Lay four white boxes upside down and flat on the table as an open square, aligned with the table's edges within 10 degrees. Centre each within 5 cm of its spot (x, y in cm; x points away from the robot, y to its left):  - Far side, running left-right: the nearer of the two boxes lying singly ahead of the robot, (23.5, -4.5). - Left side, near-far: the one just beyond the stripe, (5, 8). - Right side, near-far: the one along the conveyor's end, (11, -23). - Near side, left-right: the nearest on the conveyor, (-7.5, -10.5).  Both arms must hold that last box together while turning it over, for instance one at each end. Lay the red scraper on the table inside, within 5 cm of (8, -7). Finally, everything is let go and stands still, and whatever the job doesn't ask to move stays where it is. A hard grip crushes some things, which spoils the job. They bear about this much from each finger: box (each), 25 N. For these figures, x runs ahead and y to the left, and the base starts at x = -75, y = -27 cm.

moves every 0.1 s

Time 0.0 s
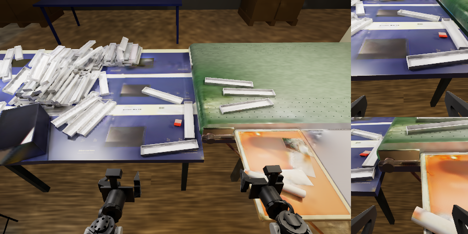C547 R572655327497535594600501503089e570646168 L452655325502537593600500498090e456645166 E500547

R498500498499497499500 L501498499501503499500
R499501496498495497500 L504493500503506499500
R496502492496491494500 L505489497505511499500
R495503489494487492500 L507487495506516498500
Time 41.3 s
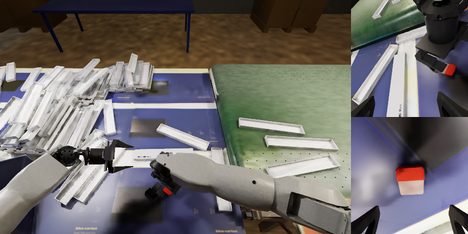C547 R498682329506599513425496566081e594624280 L462649339590539520503541409072e378609226 E500547

R525496523498517507500
R527501522497518508500e522496496
R527504520496518508500e521496495
R529501524497518507500
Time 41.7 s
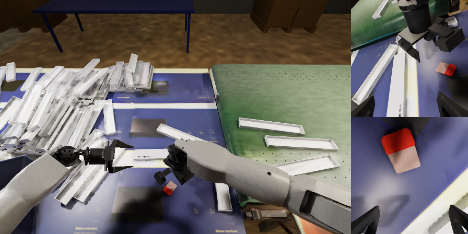C547 R508681338497600508445491583081e602623278 L462649339590539520503541409072e378609226 E500547

R527498528499519508500
R525500524498519508500
R525504519496518508500
R525505519496518508500
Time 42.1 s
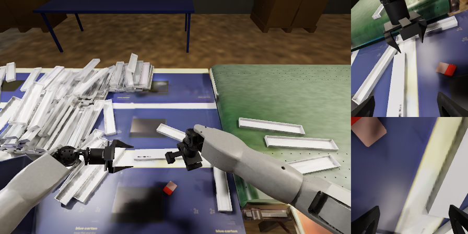C547 R517679350486599509471487595081e606624275 L462649339590539520503541409072e378609226 E500547

R525505520496518508500
R525503522497518508500
R525502522497518508500
R524503520497518508500
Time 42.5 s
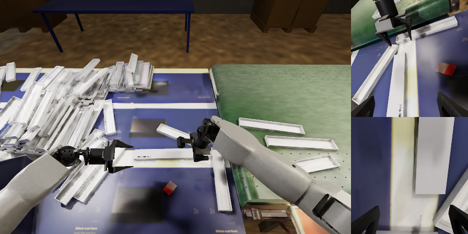C547 R526678359477597510494488599081e608626271 L462649339590539520503541409072e378609226 E500547

R524503520497518508500
R524503520497518508500
R523503521497518508500
R521503520497517508500e488511492
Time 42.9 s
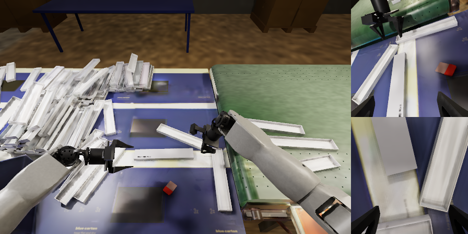C547 R539676371469594516525492596081e608629268 L462649339590539520503541409072e378609226 E500547

R518504517497515508500e487511493
R507505509497510506500
R503509506497508504500
R503509508498508504500
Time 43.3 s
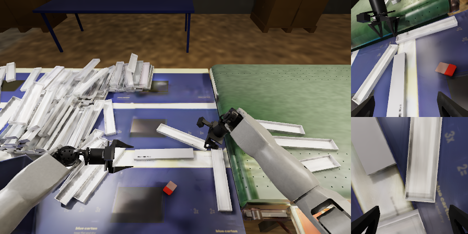C547 R543677377464592519540497592081e605631267 L462649339590539520503541409072e378609226 E500547

R503507508499507504500
R500509504498503502500
R496511500
R495509501e486506498
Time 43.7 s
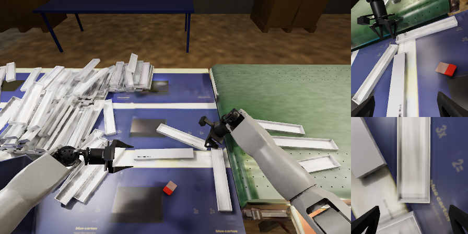C547 R545680379463591519545499589081e602632267 L462649339590539520503541409072e378609226 E500547

R494508501500500501500e485507497
R492507500
R494509497
R497509498
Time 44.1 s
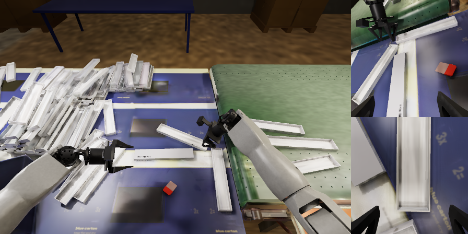C547 R542682380462590520545499589081e597633267 L462649339590539520503541409072e378609226 E500547

R497506498
R498503498
R499502498
R499502498
R499502498
R499502498
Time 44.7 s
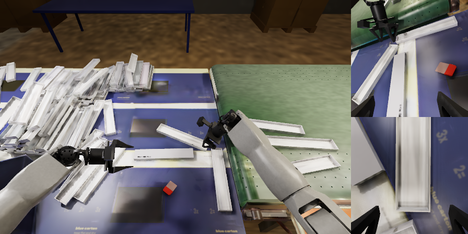C547 R543683380462591519545500589081e597634267 L462649339590539520503541409072e378609226 E500547

R499501499
hold
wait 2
R498505501
R497509502
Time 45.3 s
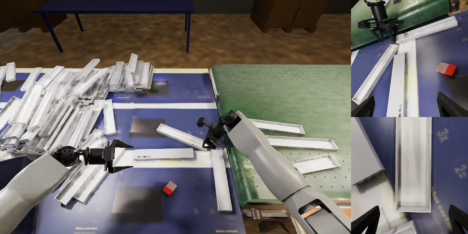C547 R543684380462591520545499589081e597634267 L462649339590539520503541409072e378609226 E500547

R495517503
R491521504
R490519503
R491514503
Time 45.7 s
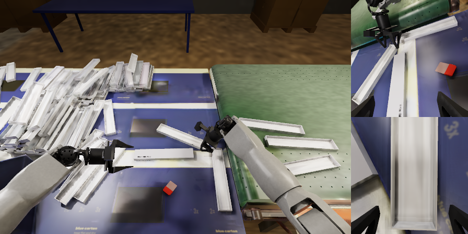C547 R541692381463591519545500589081e593635267 L462649339590539520503541409072e378609226 E500547

R494508503
R497505502
R498502502501500500495e492502499
R499500502501500500495e493502498
